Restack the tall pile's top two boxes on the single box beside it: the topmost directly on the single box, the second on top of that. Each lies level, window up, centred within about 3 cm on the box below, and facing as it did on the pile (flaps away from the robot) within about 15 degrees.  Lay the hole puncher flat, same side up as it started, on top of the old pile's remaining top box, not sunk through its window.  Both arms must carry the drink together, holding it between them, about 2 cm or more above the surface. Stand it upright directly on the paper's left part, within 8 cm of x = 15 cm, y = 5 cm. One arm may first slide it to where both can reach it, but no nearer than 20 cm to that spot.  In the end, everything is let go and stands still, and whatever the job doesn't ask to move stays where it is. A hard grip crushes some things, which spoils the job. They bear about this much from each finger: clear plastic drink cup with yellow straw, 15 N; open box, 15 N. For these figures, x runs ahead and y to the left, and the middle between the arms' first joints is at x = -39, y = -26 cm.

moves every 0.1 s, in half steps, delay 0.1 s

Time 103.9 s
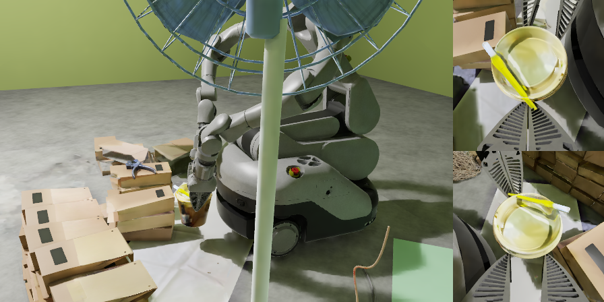C521 R472687628490586450402499518061e496563736 L472690592481593533597512522000e552558544

R505500468 L503500475499500504500
R506500466 L503502475499498504500
R506500466 L503504475500498506500
R508502465 L503504474
R508502465 L505504474501500504500
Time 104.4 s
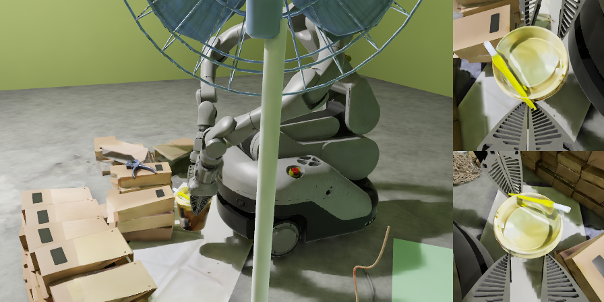C521 R472688621490586450402499518061e495565731 L472691585478592532596515523000e556557542

R507502464 L503504474500500506500
R507502464 L503506474
R508502467 L504504476499500504500
R508502467 L505504474498500506500
R508504467497502497500 L505506474
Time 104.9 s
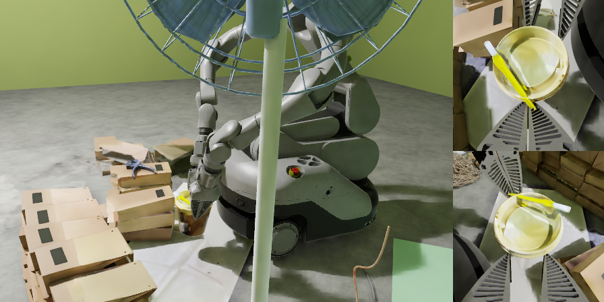C521 R473688614490586450402499518061e494568725 L472691577474592530595519524000e559556540

R508506467 L505508474501500504500
R508506465 L503508474498498506500
R509504463 L506508470
R507504462 L508508473499500504500
R507504464 L505506474498500506500
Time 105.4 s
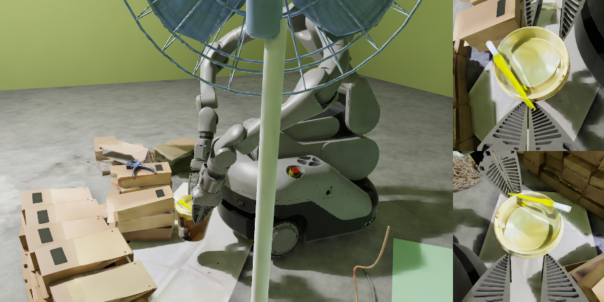C521 R474690607490586450402500519061e495570719 L473693570470591529594523525000e562556538

R508506467 L507508475498500506500
R510506467 L506508477498500506500
R510508467 L507508475498500506500
R510508467 L507508475496498505500
R512508466 L507510475
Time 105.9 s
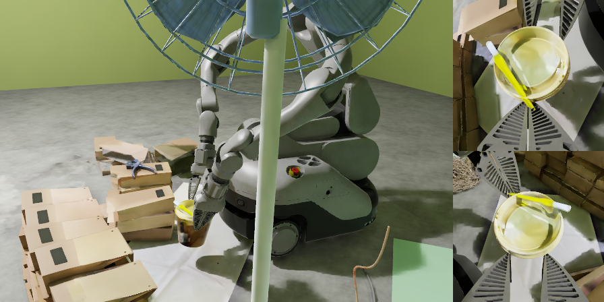C521 R475692600490586450402499519061e496573712 L474694563465590526592528525000e564556537

R512508466 L507510475497500503500
R512508468 L507508475498500506500
R513510469 L508510477498500506500
R516512467498502499500 L511512476496500505500
R516512467 L511512476496500505500
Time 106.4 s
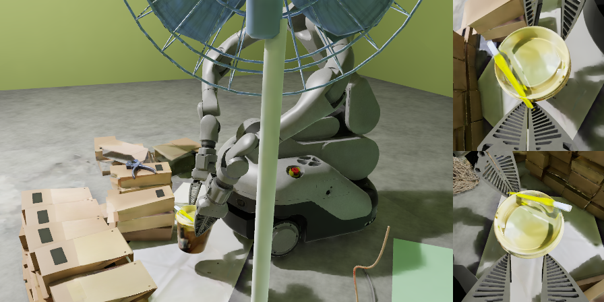C521 R476695593489586450402499519061e498576705 L475696556461589523591533526000e566557537

R514512467 L513514477496500505500
R510510465 L513516477496500505500
R510510465 L513516475497500503500
R510508465 L514514478497500503500
R512510468 L516516478497500503500
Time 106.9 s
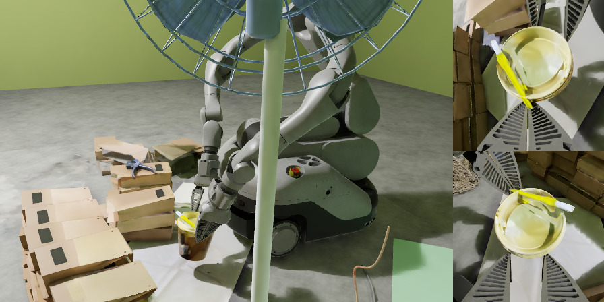C521 R478699587489586450402499520061e501579699 L476698550457588520589537526000e568557536

R513512469 L518518479496500505500
R516512467 L518518479496500505500
R516512467 L520520480495500502500
R514512467 L520520480495500502500
R514512467 L518518479496500505500
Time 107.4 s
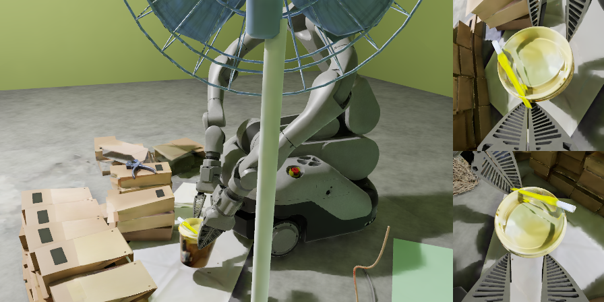C521 R481703581489586450402499520061e505581692 L478701544453587516587542525000e570559536

R513510469496502499500 L518518479496500505500
R515510471 L519518483
R515512476 L520518486496502501500
R513512477 L517516489
R512510479 L516516491496500501500
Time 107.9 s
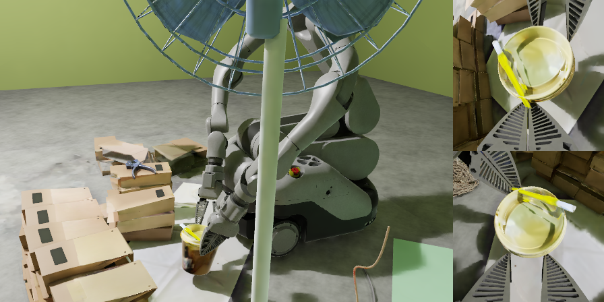C521 R483706576489585449402499521061e510583686 L480703539450586513586546524000e571560537

R513508481 L515514493
R512508483 L515514493
R510504484 L512510496498502499500
R508506490 L510512502
R506508494 L509516503
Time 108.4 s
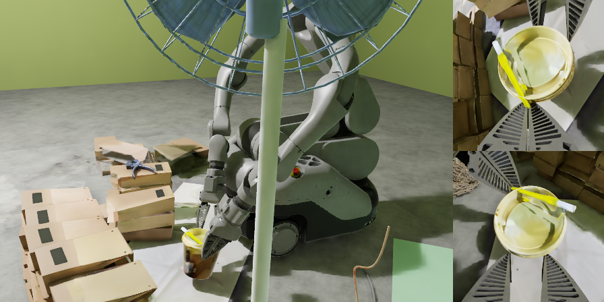C521 R484708574489585449402499521061e514584682 L481705537450586511585547524000e571561537

R506510494 L509518505
R506510496 L509516505
R508510496 L509516505
R508510496 L509516505
R508510496 L509514505
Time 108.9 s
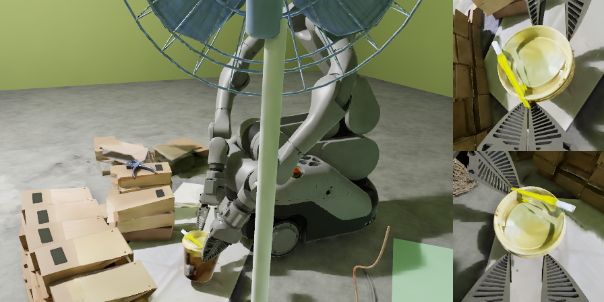C521 R484710573489585449402500521061e517585680 L481708536450586511585547524000e570563539

R508510496 L509514505
R508508496 L508512507
R508508496 L508514507
R506508496 L508514507
R508508496 L508514507
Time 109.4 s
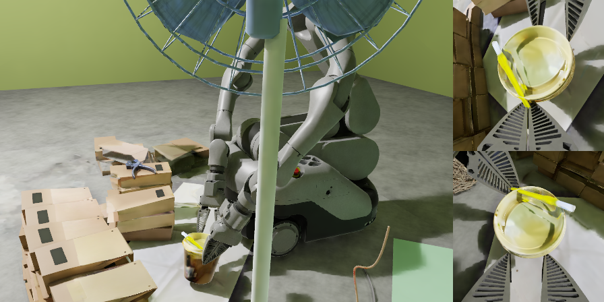C521 R484712573489585449402500521061e520586677 L481709536450586511585547524000e569564540

R508508496 L508514507
R508510496 L508514507
R508508496 L508512507
R508504496 L508510507
R508500496 L508508507
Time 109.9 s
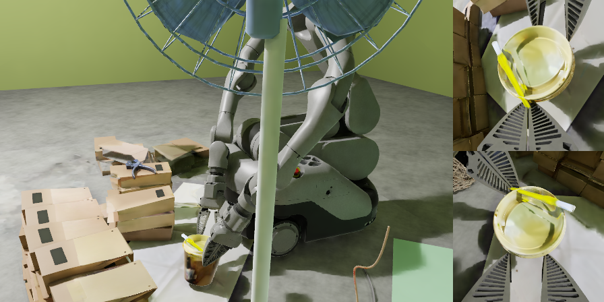C521 R484714573488585449402499521061e523586675 L481711536450586511585547524000e568565541

R506500496 L508506507
R505500498 L508506507
R505500498 L507506509
R505500498 L507506509
R505500498 L505504508
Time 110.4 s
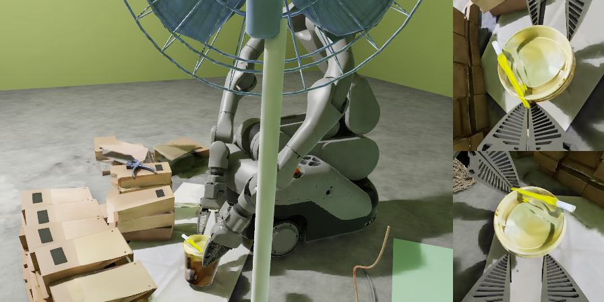C521 R485714573489585449402500521061e523586675 L482711536450586511585547524000e567565541

R505500498 L505504508
R505500498 L507506509
R505500498 L507506509
R505500498 L505504508
R505500498 L505504508
R505500498 L507506509
R505500498 L505510498494502500500
R505500498 L505516487488502498500
L506520479486502497500
L506516483491502497500
R501504504 L508510473494500498500
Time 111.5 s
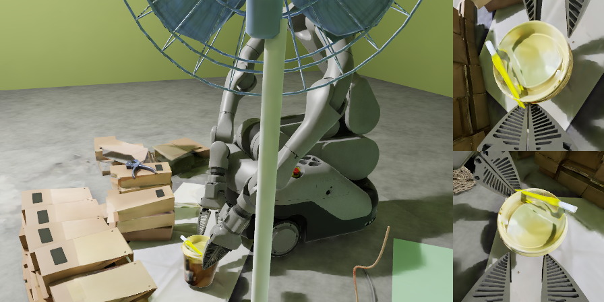C521 R485714572489585448402500521061e523586675 L481713535450587507586548520000e567566542

R501504504 L509506463
R499502504 L510506461494500500500
L508506465494500500500
R497502503 L511494474
R496502505 L511480483
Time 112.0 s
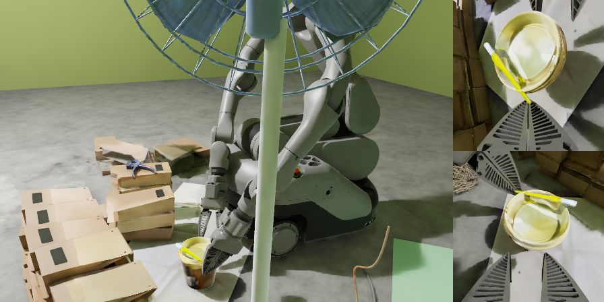C521 R485714572489585448402500521061e524586675 L482713529450586505585548520000e566566542

L511474481
L513474477
L511472476
L511472476
L510472478
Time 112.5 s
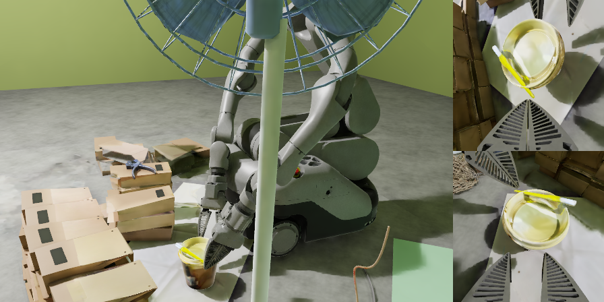C521 R485714572489585448402500521061e524586675 L483707528450587505586548519000e571561538

L510474478
L507486481
L506496483
L505500487
L505502487
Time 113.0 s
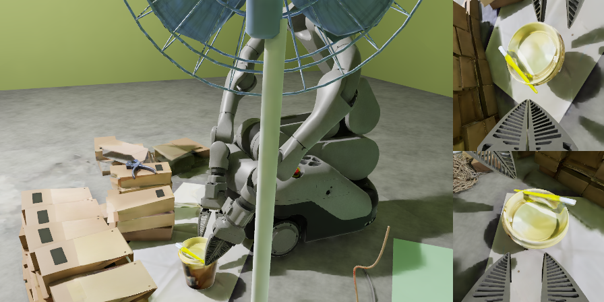C521 R485714573489585448402500521061e524586675 L484703527450587505586548519000e573558535

L505502487
L505502487
L503500491
L503500492
L501500496
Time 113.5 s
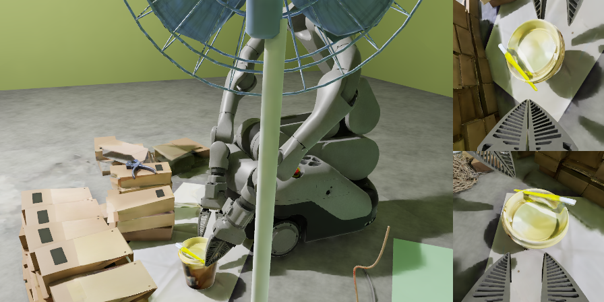C521 R485714573489585448402500521061e523586675 L484703525451587504586548519000e573558535

hold
hold
R497498501e493502508
R491492507e478500520
R480484514e459496536
R470472523e443490552
